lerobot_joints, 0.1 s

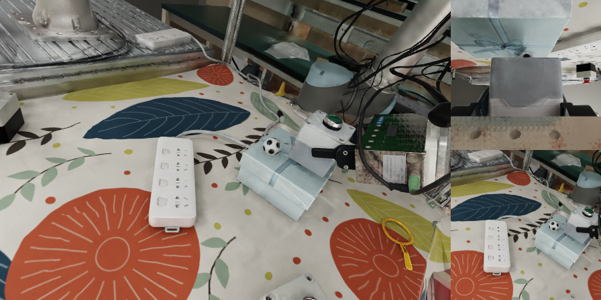R joints 42 -76 96 -66 -135 -36, 358 163 150, 10 -86 -50, 99 12 -1, 70. Camera 754 252 368, -65 -46 -61, -69 69 21
{"j1.pos": 41.9, "j2.pos": -76.1, "j3.pos": 96.2, "j4.pos": -66.4, "j5.pos": -134.6, "j6.pos": -36.3, "grip.pos": 63}

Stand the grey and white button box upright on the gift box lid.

{"j1.pos": 41.9, "j2.pos": -75.9, "j3.pos": 96.4, "j4.pos": -66.8, "j5.pos": -134.7, "j6.pos": -36.3, "grip.pos": 26}
